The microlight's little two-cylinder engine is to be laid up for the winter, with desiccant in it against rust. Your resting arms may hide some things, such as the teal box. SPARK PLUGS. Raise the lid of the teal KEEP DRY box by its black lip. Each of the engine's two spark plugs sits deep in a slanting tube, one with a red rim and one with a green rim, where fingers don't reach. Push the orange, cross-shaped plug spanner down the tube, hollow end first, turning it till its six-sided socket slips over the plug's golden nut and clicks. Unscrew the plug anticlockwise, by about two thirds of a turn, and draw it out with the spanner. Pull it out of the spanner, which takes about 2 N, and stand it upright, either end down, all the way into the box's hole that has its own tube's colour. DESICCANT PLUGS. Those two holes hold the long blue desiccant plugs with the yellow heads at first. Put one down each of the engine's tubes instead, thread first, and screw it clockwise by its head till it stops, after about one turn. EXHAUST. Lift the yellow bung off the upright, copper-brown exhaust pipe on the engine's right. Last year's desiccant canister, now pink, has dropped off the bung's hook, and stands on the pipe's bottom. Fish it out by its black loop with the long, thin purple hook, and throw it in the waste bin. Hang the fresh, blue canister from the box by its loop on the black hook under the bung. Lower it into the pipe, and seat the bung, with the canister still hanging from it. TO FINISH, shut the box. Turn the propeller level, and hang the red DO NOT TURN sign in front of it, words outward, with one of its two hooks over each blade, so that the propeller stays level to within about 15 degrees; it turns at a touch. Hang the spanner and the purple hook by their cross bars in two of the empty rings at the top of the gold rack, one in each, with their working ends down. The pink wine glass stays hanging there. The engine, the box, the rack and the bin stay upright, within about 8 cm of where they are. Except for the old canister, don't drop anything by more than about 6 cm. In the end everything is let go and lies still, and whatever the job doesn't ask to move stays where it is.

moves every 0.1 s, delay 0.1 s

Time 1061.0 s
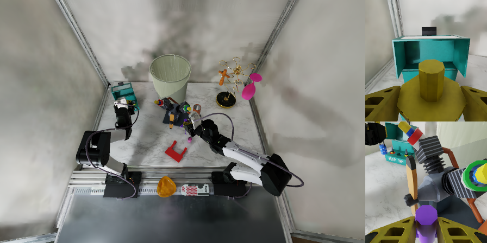C559 R508687363435532569573499568018 L410693401468515593595500533054

hold
hold
R499499499
R499498499
R499498499
R499498499
R499498499
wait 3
R502489498499500499490 L507494493501507500490
R504479496 L514489486501513500490
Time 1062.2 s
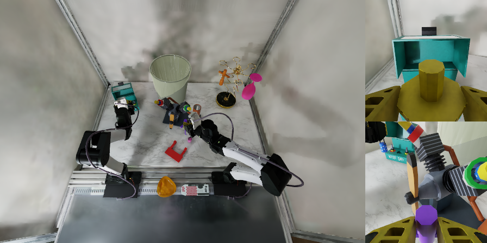C559 R508688363435533569573499569018 L411693401468515594595500532054

R507469494499500498490 L521485478501519500490
R509467491498500498490 L523487472500522501490
R511470491497501497490 L523494471498522502490
R513476492496501496490 L524501472495523502490
R521479493496504496490 L524504473494522502490
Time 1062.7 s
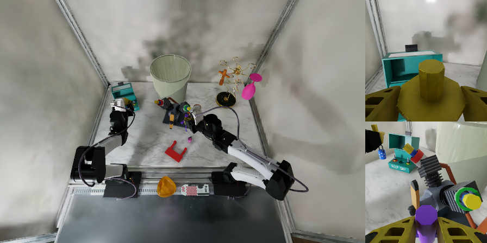C559 R509672362435532569573499569018 L417682394488506599599496513054

R529479494497507496490 L523504473495522502490
R527485495497507497490 L520510478494517502490
R531485498498509497490 L518513480493516502490
R535484500498511498490 L518513480493515502490
R537483501498512498490 L516511480494515502490
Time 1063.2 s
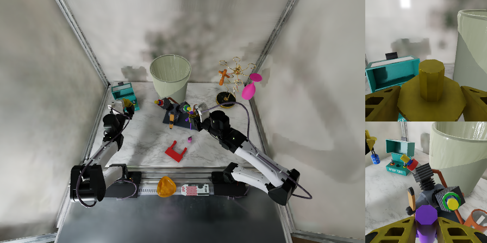C559 R517661360440534573577498564018 L423675386510503599600497491054

R539477500499512499490 L517507478496515501490
R539475500499512500490 L517507478496515501490
R536479500499511500490 L516508479495515501490
R538481502499511500490 L517508479495515501490
R539482503499511500490 L519508479495515501490
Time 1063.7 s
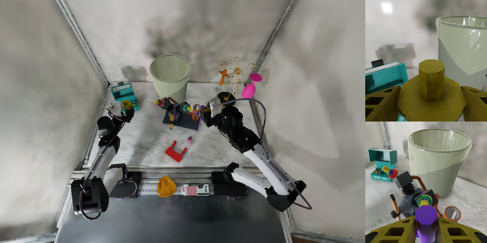C559 R528649360450531581584497554018 L427670380523500597597498477054

R537484504499511500490 L519506480496515501490
R535485504500509501490 L519503480496515501490
R535486506500509501490 L519502481497514501490
R533488507500508501490 L519500482497514501490
R532489509501507500490 L520497482498514501490
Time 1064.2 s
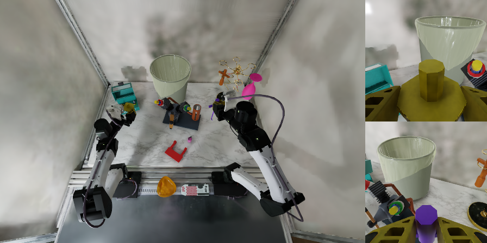C559 R547640365468529590594498534018 L433668373540500592592498460054

R532493512500506500490 L521495482498514501490
R532497514500506500490 L520493483499513501490
R531498515500506500490 L522493483499513501490
R530501518500505500490 L524494483499513501490
R530500520500506500490 L524495484498513501490
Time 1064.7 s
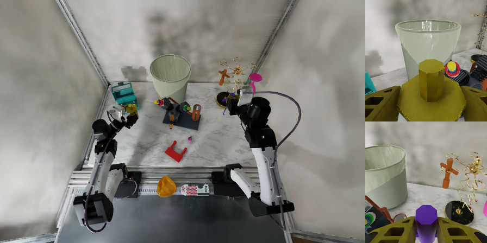C559 R562636369482527594598498519018 L438664369551499586586499449054

R531497521502506500490 L527495483498513501490
R531492521503506500490 L527496484498513501490
R532489521505506499490 L527497484498513501490
R534487522506507499490 L526497484497512501490
R533487522506507499490 L525497485497512501490
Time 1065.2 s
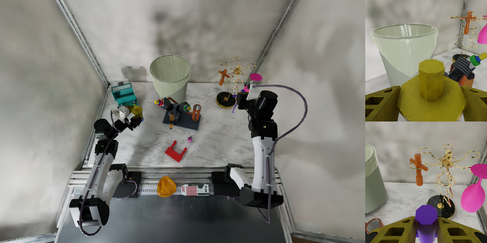C559 R577639377496532595600499504018 L448661364563498578578500437054

R532485520507507499490 L523497485498511501490
R522485516507504499490 L517499488498509501490
R519487514506503499490 L515501489498508501490
R517489512506502499490 L514500490498507501490
R517489512505502499490 L514500490498507501490
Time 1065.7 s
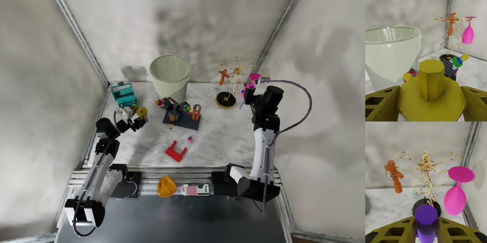C559 R589638383507531595600499493018 L455659361571498570570500429054

R515491511505502499490 L512500491498506501490
R512490511505501499490 L510501492497505501490
R511490509505501499490 L509502493497505501490
R511490508505501499490 L509502493497505501490
R511491508504501499490 L508502493497504501490
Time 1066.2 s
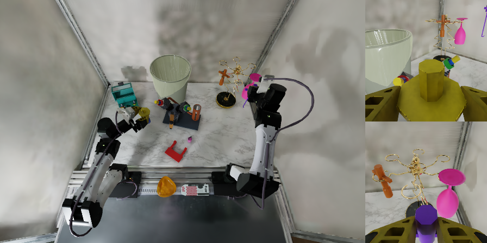C559 R593638385511531594599499489018 L458658359574497567567501426054

R512492508504501499490 L509501493498504501490
R510492508504501500490 L507502494497504501490
R508493506504500500490 L505503496497503501490
R505492505504499499490 L503503496498502501490
R504491504505499499490 L503504496497502501490
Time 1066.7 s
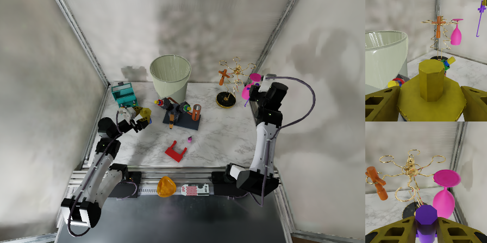C559 R596638386513531594599499487018 L459657358576497565565501424054

R503491505505499499490 L503504496497502501490
R503492504504499499490 L503504496497502501490
R502494504503499500490 L503503496498502501490
R501497503 L502502497
R500498502 L501501498
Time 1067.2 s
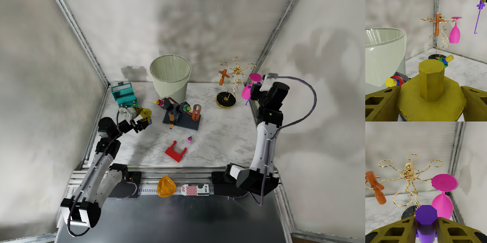C559 R597637387513529595599499487018 L460658357577499564564499423054

R499498500
hold
hold
hold
R493484502505501499490
R486467504510501499490
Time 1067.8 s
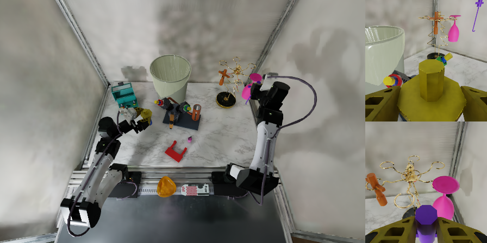C559 R597636387512527595599499488018 L460659357577500563563499423054

R482450505516502498490
R480441506519504498490
R480445510519503499490
R479449514518502500490
R488469521513502501490
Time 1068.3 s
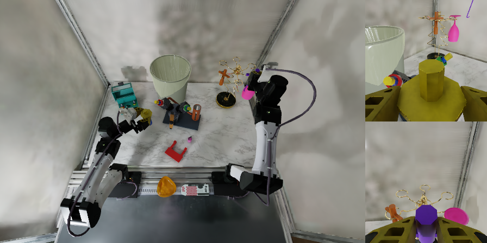C559 R587617390509507599600497492018 L460659357577500563563499423054

R496485526509503501490
R504498528506504502490
R505501528505504502490
R504505526504503502490
R503508524503502502490
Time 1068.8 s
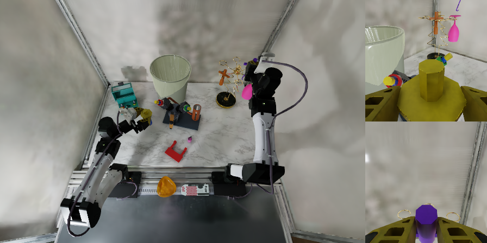C559 R585613402509497600600497491018 L460659357577500563563499423054

R501513517502502502490
R501520512
R500527509498502502490
R500532509496502502490
R500536508493502502490
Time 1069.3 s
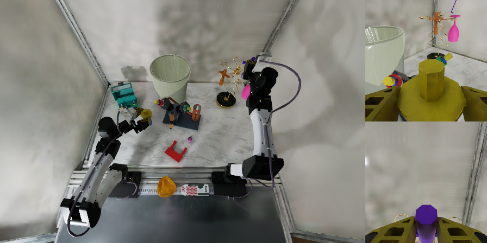C559 R586617406509495600600497491018 L460658357577500563563499423054

R500541508491502502490
R500547511488502503490
R500551514485502503490
R500554517483502503490
R500560518480502503490
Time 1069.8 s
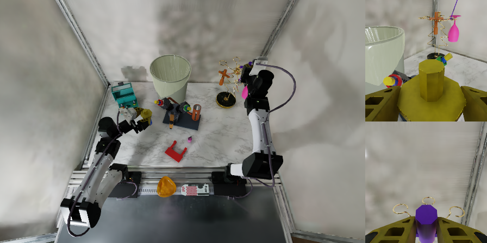C559 R586626410509502600600497491018 L460658357577500563563499423054

R500561518479502503490
R500557517479502503490
R499542511484502502490
R499533508488502502490
R498527506491502501490
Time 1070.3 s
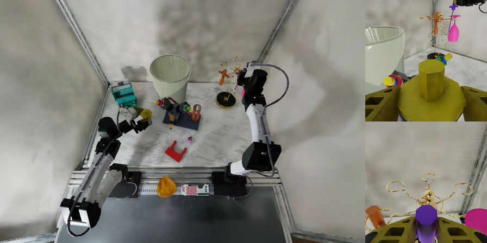C559 R587641416508520598600498492018 L460658357577500563563499423054

R498526505492502501490
R498527503493502501490
R498527501494502501490
R498528500494502501490
R498528500495502501490
